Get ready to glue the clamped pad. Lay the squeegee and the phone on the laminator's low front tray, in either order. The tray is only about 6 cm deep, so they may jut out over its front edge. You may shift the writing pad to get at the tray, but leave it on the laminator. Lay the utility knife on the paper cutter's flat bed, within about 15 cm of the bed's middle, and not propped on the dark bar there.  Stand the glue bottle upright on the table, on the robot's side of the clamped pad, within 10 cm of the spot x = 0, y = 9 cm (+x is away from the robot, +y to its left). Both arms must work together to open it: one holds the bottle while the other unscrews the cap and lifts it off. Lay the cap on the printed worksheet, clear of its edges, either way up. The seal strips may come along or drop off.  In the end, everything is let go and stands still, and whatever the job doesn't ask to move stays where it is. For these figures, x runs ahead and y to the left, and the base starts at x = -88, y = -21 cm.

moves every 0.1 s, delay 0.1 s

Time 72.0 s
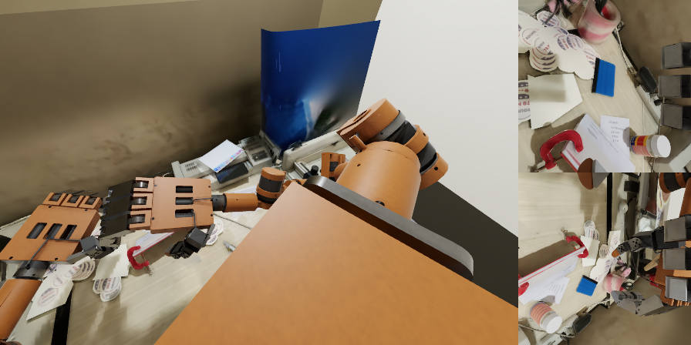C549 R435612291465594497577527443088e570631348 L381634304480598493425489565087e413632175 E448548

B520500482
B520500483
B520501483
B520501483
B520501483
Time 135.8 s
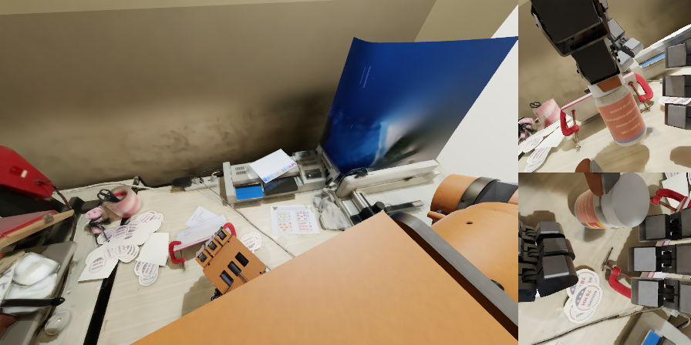C548 R469660281500600500497500400044e590609211 L470673262415501553551472581093e389633194 E475548

R500505500
R500504500
R500503500
R500503500e504506505
R500503500e505507506
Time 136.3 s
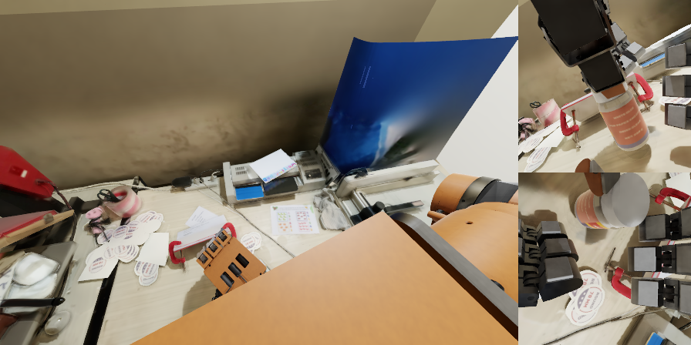C548 R469662281500600501497501400044e590610212 L470673262415501553551472581093e389633194 E475548

R500503500
R500503500
R500503500
R500503500
R500502501
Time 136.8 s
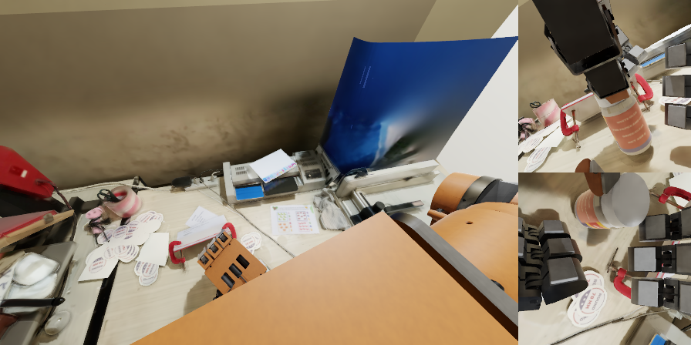C548 R470665281500600501497501400044e592612214 L470673262415501553551472581093e389633194 E475548

R500502500
R500503500e504505505
R500503500e504506506
R500502500
R500502500
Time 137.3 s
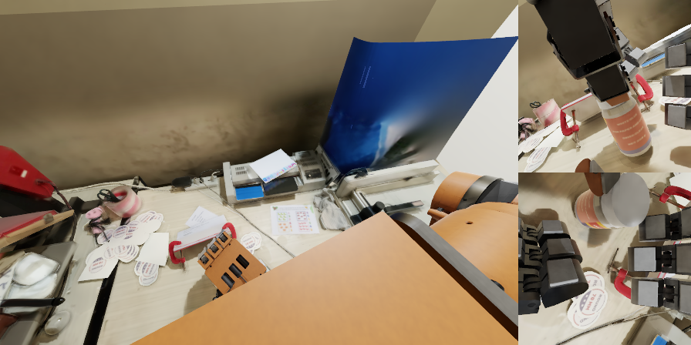C548 R469665281500600500497500400044e592614215 L470673262415501553551472581093e389633194 E475548

hold
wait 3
R500501500
R501502501499499500500
R501503501
R501503500
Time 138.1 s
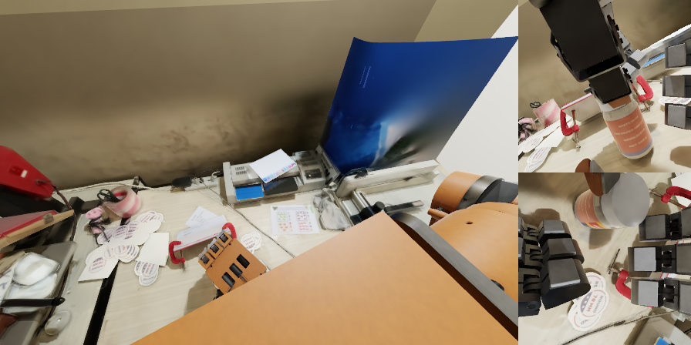C548 R470666281500600500498500400044e593614216 L470673262415501553551472581093e389633194 E475548

R500503500
R500503500
R500503500
R500503500
R500503500e502505505
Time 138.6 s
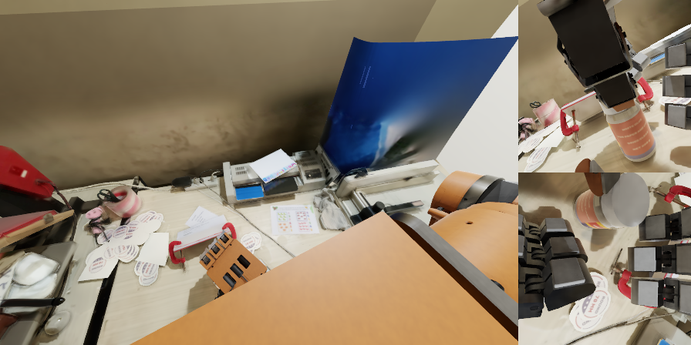C548 R470668281500600500498500400044e593615217 L470673262415501553551472581093e389633194 E475548

R500503500e503505506
R499503500
R500503500
R500503500
R500503500
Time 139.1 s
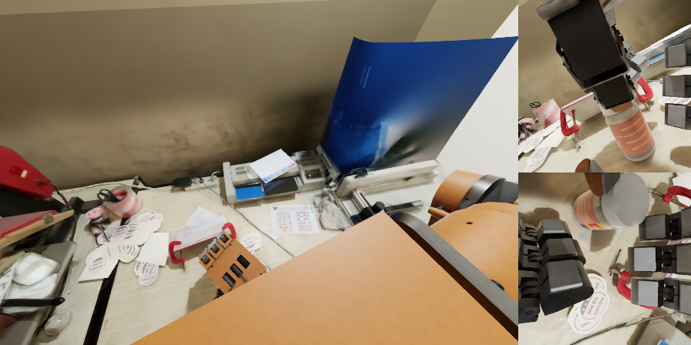C548 R469668281498600500498500400044e593616218 L470673262415501553551472581093e389633194 E475548

R500500500
R500500500
hold
hold
L499502505
L498503511
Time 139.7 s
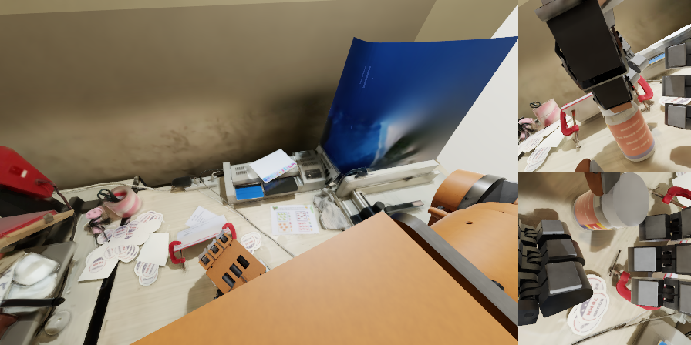C548 R469668281498600500498500400044e593617218 L470673263415500553551473581093e389633195 E475548

L497504513
L497504513
L497503509
L498503509500501499500
L498503510
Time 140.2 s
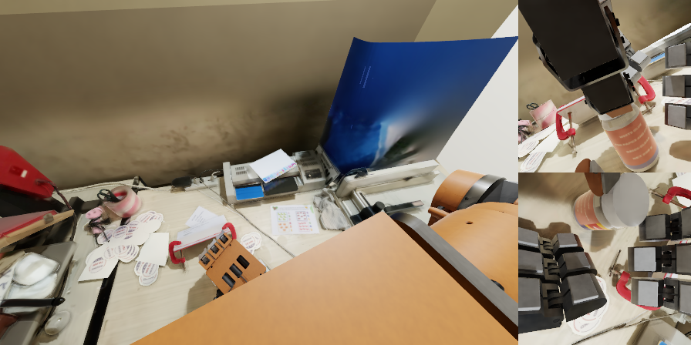C548 R469668281498600500498500400044e593617218 L469674269416501554552472581093e387633198 E475548

L497502511
L498503509
L498503508
L498502508
L499502506
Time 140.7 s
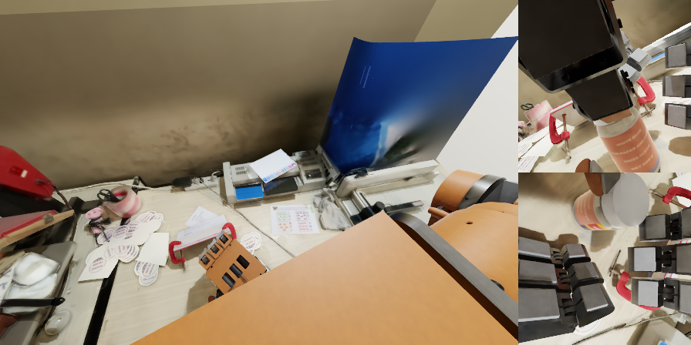C548 R469668281498600500498500400044e593617218 L468676273416501554552472581093e386632201 E475548

L499501505
L498501505
L498500505
L499500505
L499501505
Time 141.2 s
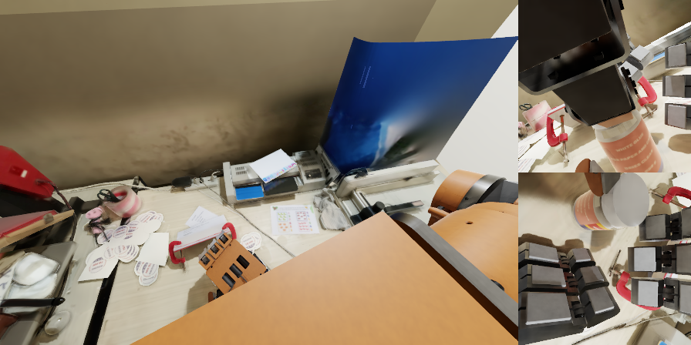C548 R469668281498600500498500400044e593617218 L467676276416501554552472581093e386632202 E475548

L499500504
L499500503
L499500503
L499500503
L499500503
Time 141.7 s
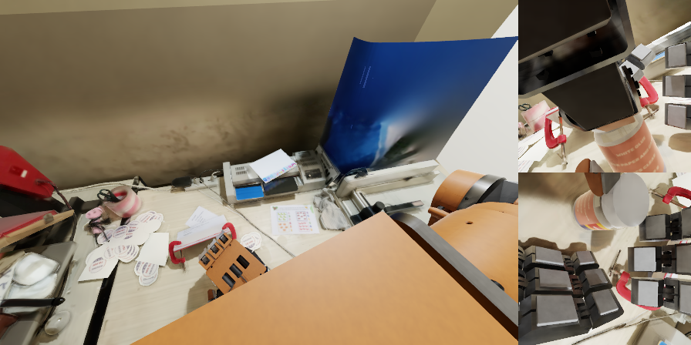C548 R469668281498600500498500400044e593617218 L466677278416501554552472581093e385632204 E475548

L499501503
L499501502
L499500502
L500500502
L500500503
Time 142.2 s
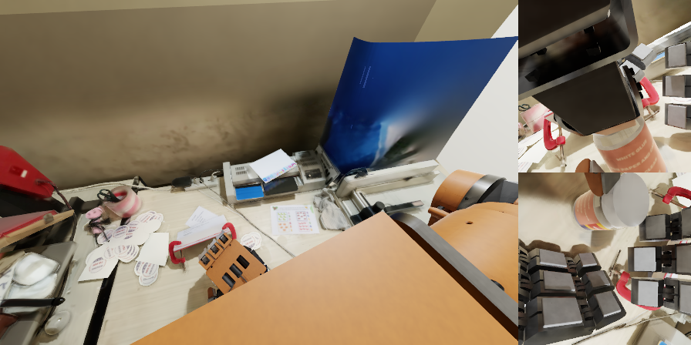C548 R469668281498600500498500400044e593617218 L466677279416501554552472581093e385631204 E475548

L499500503
L499500502
L499500502
L499500502
hold
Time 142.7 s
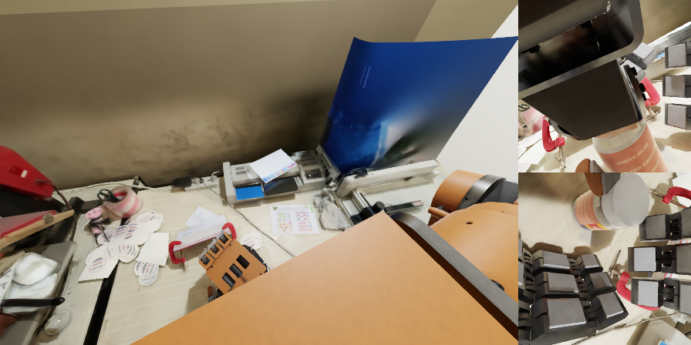C548 R469668281498600500498500400044e593617218 L466677280416501554552472581093e385631205 E475548

hold
hold
hold
L500500500500500500460
L500500500500500500460
L500500501500500500496
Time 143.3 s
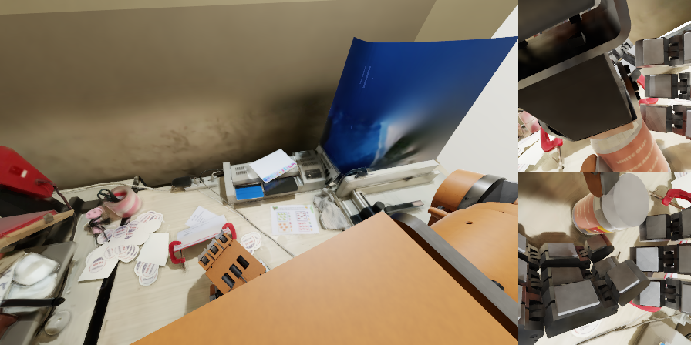C548 R469668281498600500498500400044e593617218 L466677280416501554552472581053e385631205 E475548

L500500500500500500495
hold
hold
hold
hold
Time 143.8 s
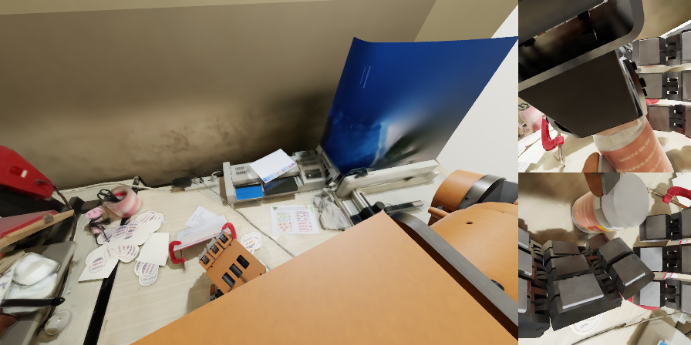C548 R469668281498600500498500400044e595619221 L466677280416502554551472581047e385631205 E475548

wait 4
R500500501500492500500
R500500502500484500500
R501501504501481500500
R501501504501481500500
R501501504501481499500
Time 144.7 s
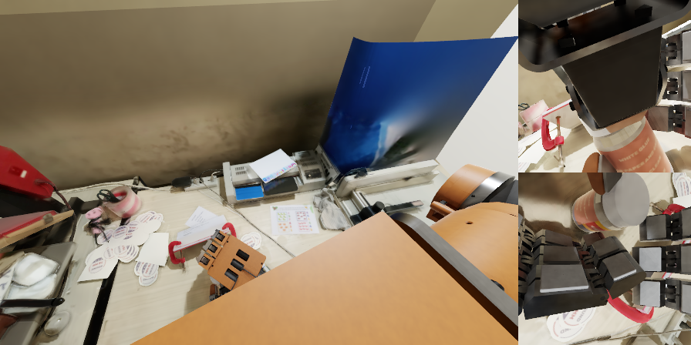C548 R469668282498600500523500403044e605629242 L466677280416501554551472581047e385631205 E475548

R500501504501481499500
R500501504501481500500
R500500504501481500500
R500500504500481499500
R500501504500481499500
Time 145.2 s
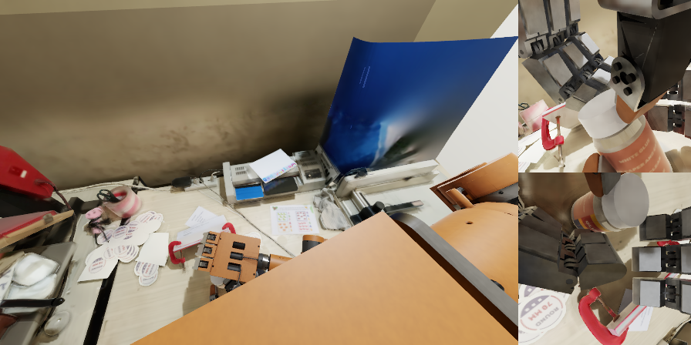C548 R468668283499600499556500417044e612635285 L466677280416502554551472581047e385631205 E475548

R499501504501481500500
R498500504501482500500
R499500503501489500500
R499500503501489500500
R499500502500485500500
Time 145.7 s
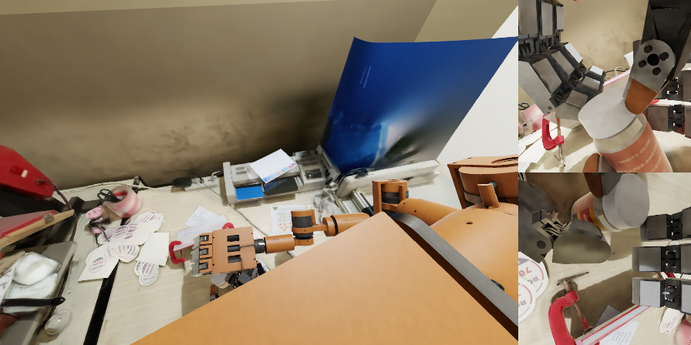C548 R468668283500600497576498435044e607628316 L466677280416502554551472581047e385631205 E475548

R499501504503488501500
R498501504504488501500
R498500502501485500500
R498501503502489500500
R498501502501489500500
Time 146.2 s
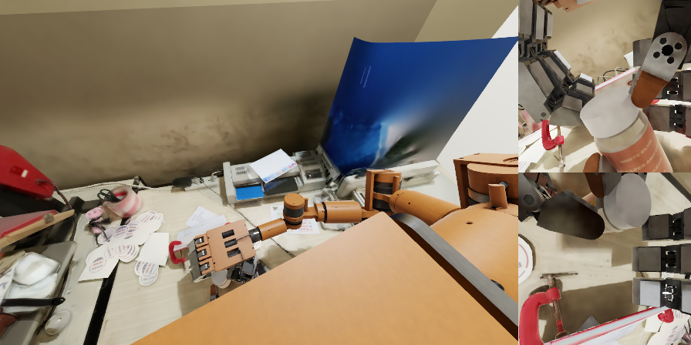C548 R468668284500600499589500455044e600625322 L466677280416502554551472581047e385631205 E475548

R498500501500485500500e477498505
R498500502501488500500e482501500
R498500501501488501500
R498500501501485501500
R498499500501489500500
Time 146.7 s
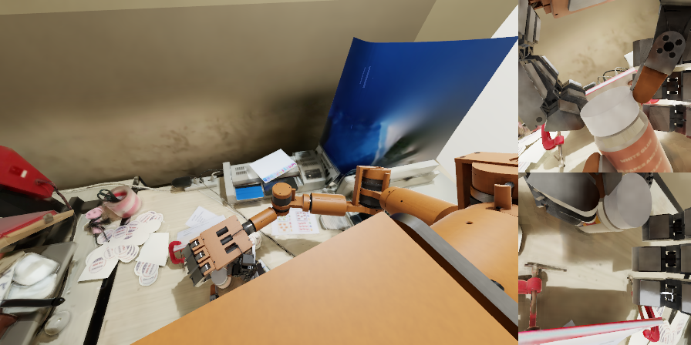C548 R467668285500600499597500477044e591624324 L466677280416502554551472581047e385631205 E475548

R499500500500496500500e490504494
Re498507491
hold
hold
hold
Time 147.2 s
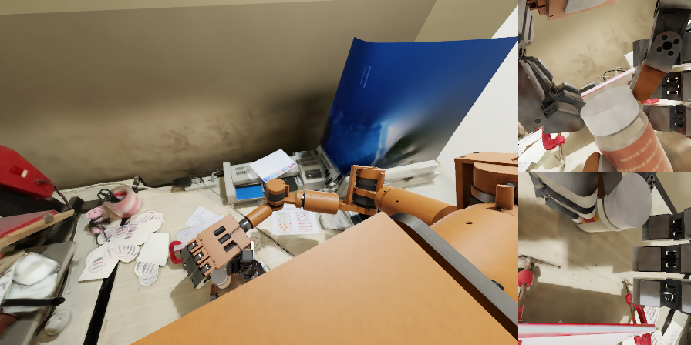C548 R467668285500600499598500481044e587624324 L466677280416502554551472581047e385631205 E475548

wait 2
R500499500
R500498500
R500497500
R500497500e499509487
R500497500e499511483
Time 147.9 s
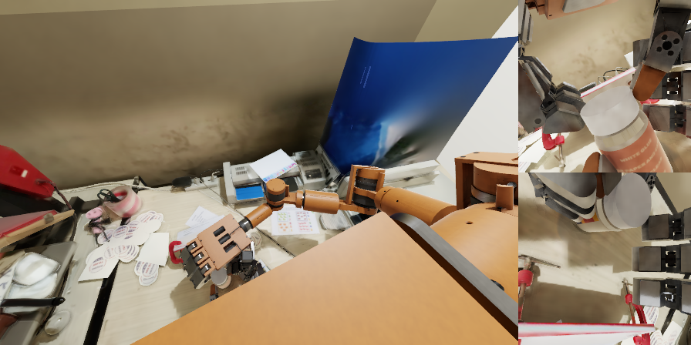C548 R467668285500600499598500481044e587624324 L466677280416502554551472581047e385631205 E475548

R500499500
R501498499
R500497500
R500497501e497508486
R500497500e497509483
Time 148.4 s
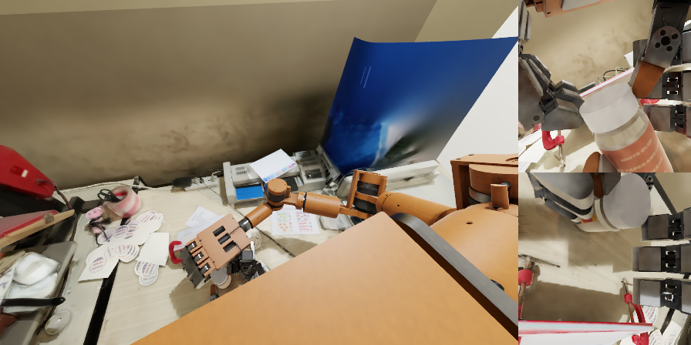C548 R467666285500600499598500481044e587627320 L466677280416502554551472581047e385631205 E475548

R500498499
hold
R500498500
R500497501e498504493
R501497500e498504491
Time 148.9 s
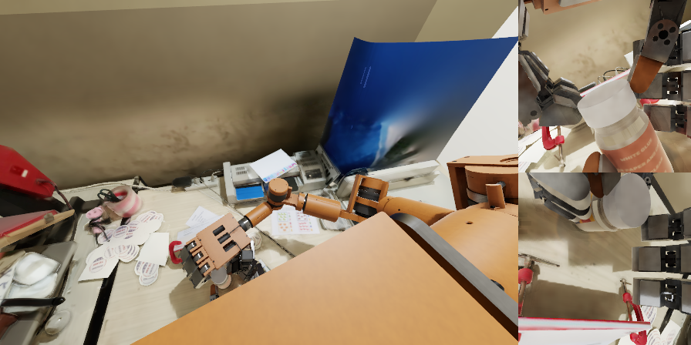C548 R467666285500600499598500481044e587629316 L466677280416502554551472581047e385631205 E475548

R500498500
R500497500
R500497500
hold
hold
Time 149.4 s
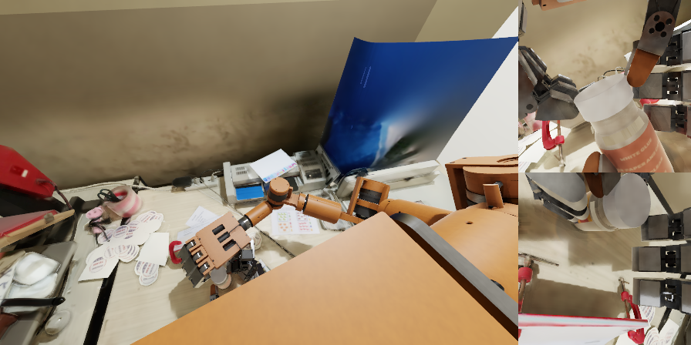C548 R467665285500600500598500481044e586630315 L466677280416502554551472581047e385631205 E475548

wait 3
R500493500
R500486500
R500475500
R500466501
R500478502
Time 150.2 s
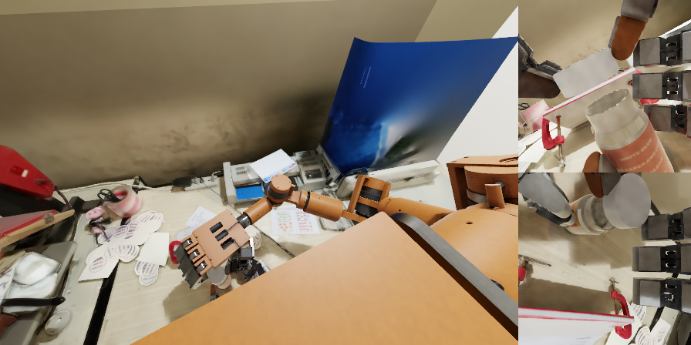C548 R467654283500600498598500482044e587629317 L466677280416502554551472581047e385631205 E475548

R500494502
hold
hold
hold
R498499499e499501498
R495493497498502503500e500505491
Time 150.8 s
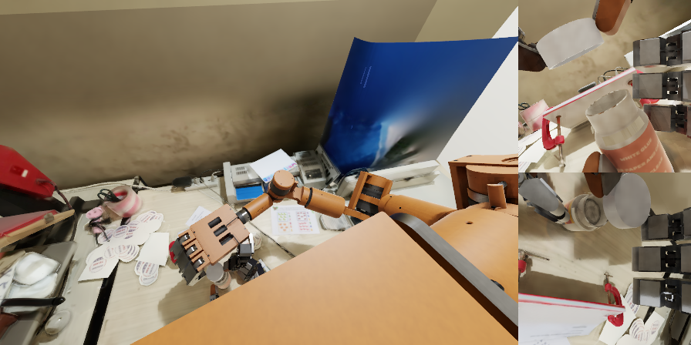C548 R467652284500600500598500481044e588629316 L466677280416502554551472581047e385631205 E475548

R491484496496505507500e503510481
R487477497493508510500e505515470
R486472501492512513500e506517461
R488470508490516514500e509518452
R492472519489520513500e510516445
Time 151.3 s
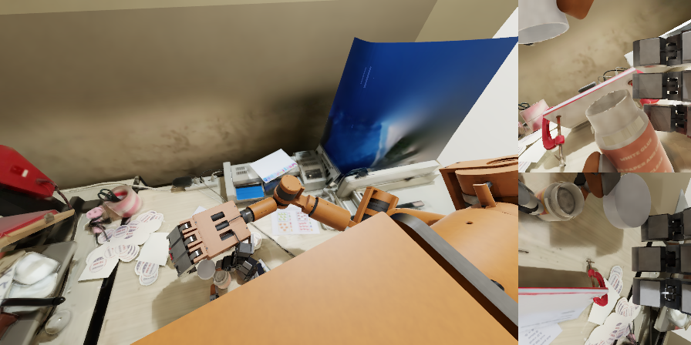C548 R461641285479597491592516463044e591634301 L466677280416502554551472581047e385631205 E475548

R499477533489523511500e511513440
R509486546490527509500e513508436
R522499556491531506500e515503432
R538514562491533502500e516496430
R554530564491533498500e516490432
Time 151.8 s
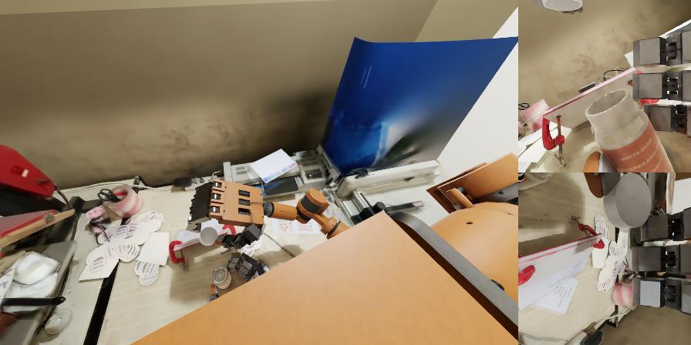C548 R468636311460591492558518421044e597637269 L466677280416502554551472581047e385631205 E475548

R569543561492533493500e516485435
R583552553494533489500e516480439
R593556541495531486500e515476443
R599556528495527485500e514474450
R598551517495523484500e512474458
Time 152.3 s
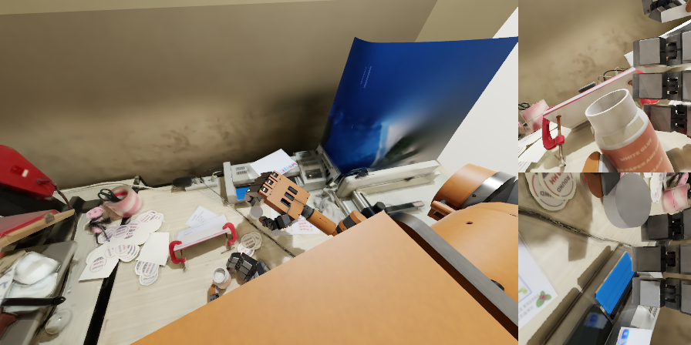C548 R512662337477597502507504400044e604628239 L466677280416502554551472581047e385631205 E475548

R591543508496519484500e510475465
R578534501497515486500e507478472
R559524497498511489500e505483480
R535513497499506493500e503490488
R513505499499502498500e501496496
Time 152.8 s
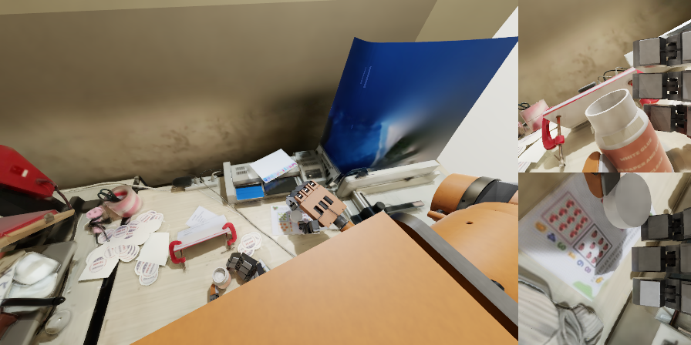C548 R548677338500600500483501402044e608618225 L466677280416502554551472581047e385631205 E475548

R503501500
hold
hold
hold
R499504500 L500500500500500500540
R498508501 L500500500500500500540
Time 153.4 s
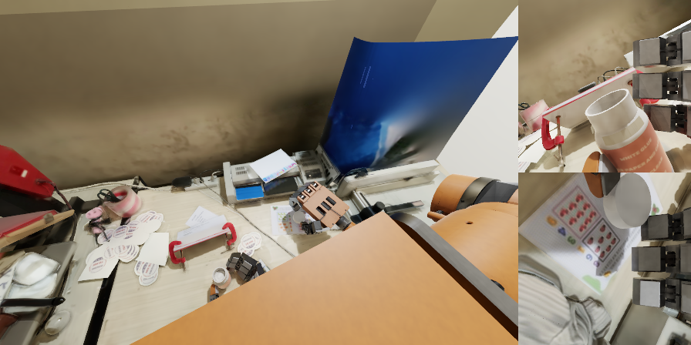C548 R548678338500600500483500402044e608618225 L466677280416501554551472581074e385631205 E475548

R498509502 L500500499500500500520
R498509502 L499500498500500500506
R498510501 L499499496
R498510501 L499497494
R498507501 L502497491
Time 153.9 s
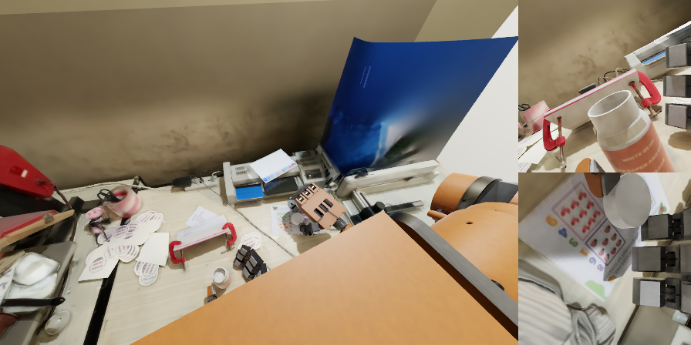C548 R547683339500600500483500402044e606620227 L465677279416501554551472581093e385631204 E475548

R499505501 L506497488
R499504501 L508497487
R499504501 L508497488
R499504501 L506495488
R499504501 L504494488
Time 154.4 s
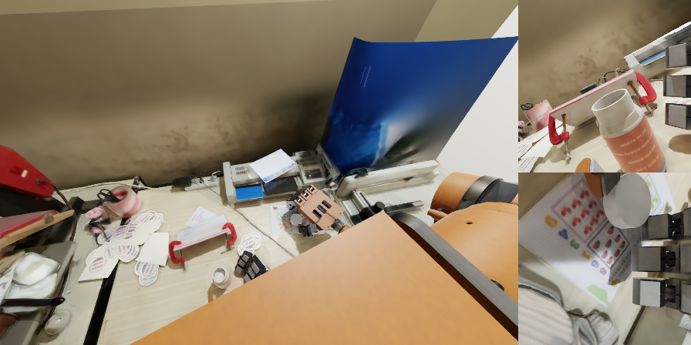C548 R546685339500600500483500401044e605621228 L468675273416501554552473581093e386632201 E475548

R499503500 L504493488
R499503500 L504493488
R500503501 L504494488
R500503501 L504494489
L503496492
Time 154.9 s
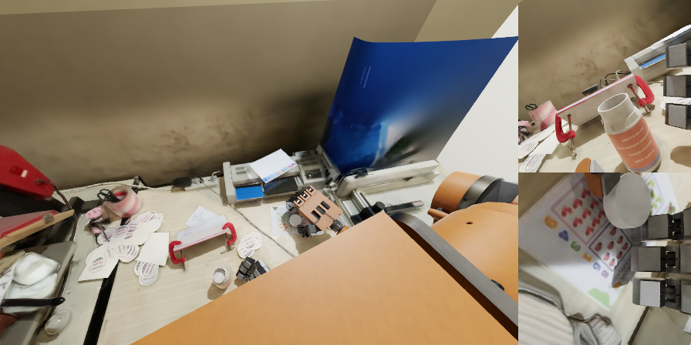C548 R545687339500600500483500401044e604621229 L470672267416501554552473581093e388633198 E475548

R499501500 L502496493
R499501500 L502495493
R500502500 L502495493
R500502501 L501495493
L501496494
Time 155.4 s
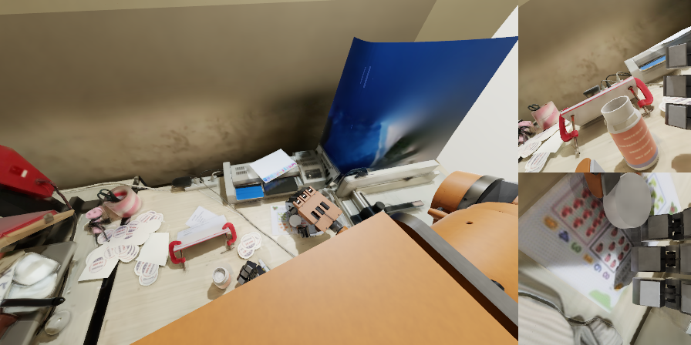C548 R545688339500600500483500401044e604622229 L471669263416501554552472581093e389633196 E475548

R500501500 L501497494
L501497495
R500501500 L501497496
L501497496
R500501500 L501497496
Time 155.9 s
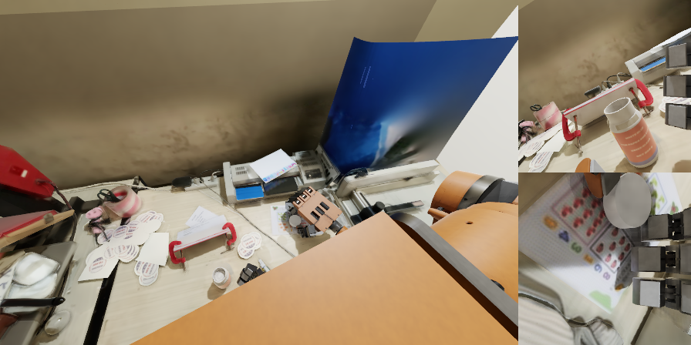C548 R545688339500600500483500401044e604622229 L472668261416501554552473581093e390634194 E475548

R500501500 L500498497
R500501501 L500498497
L500498497
L501498497
R500501500 L501499498
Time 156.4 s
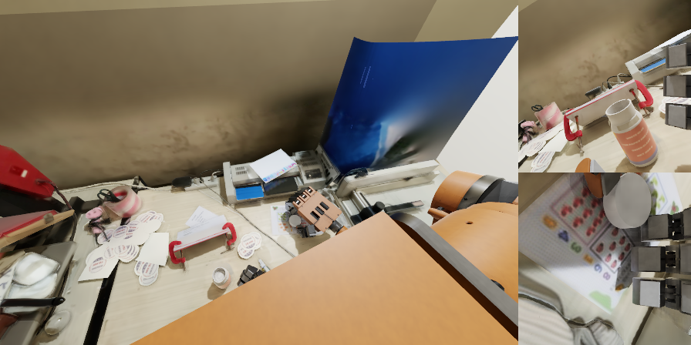C548 R545688339500600500483500401044e604622229 L472667260416501554552473581093e390634194 E475548

L500499498
L500498498
R500501500 L501498498
L501499498
L500499498
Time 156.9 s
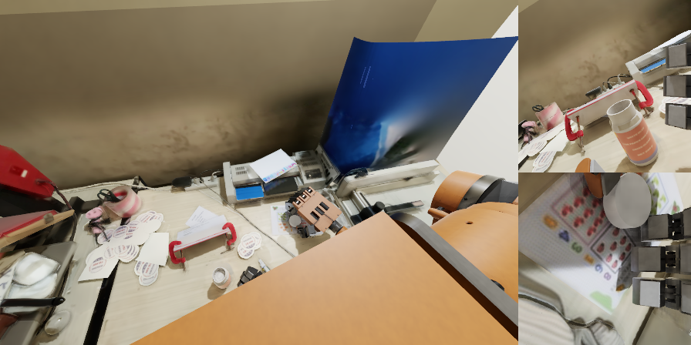C548 R545689339500600500483500401044e604622230 L472666259416501554552473581093e390634193 E475548

L500498497
R500501500 L500498497
L501499498
L500499499
hold
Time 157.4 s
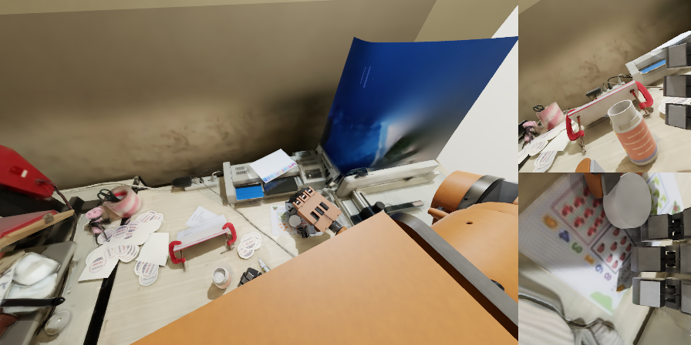C548 R545689339500600500483500401044e604622230 L472665258416501554552472581093e391634192 E475548

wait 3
R500500500500500499521
R500500500500500499521
R499499500500500500506
hold
R500496500
